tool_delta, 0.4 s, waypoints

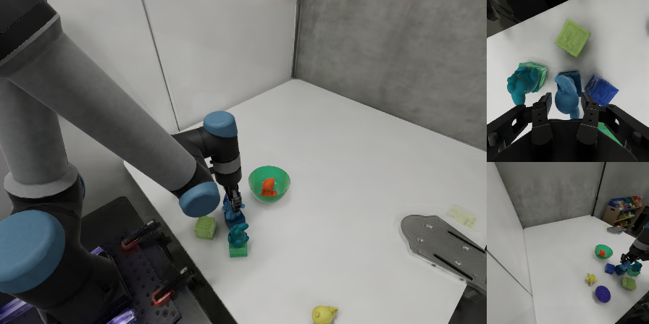R -61 601 462, 3 100 -4, -34 4 94, 47. Camera 728, -3 68 73, 100 5 0

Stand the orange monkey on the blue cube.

R490504461500500497511
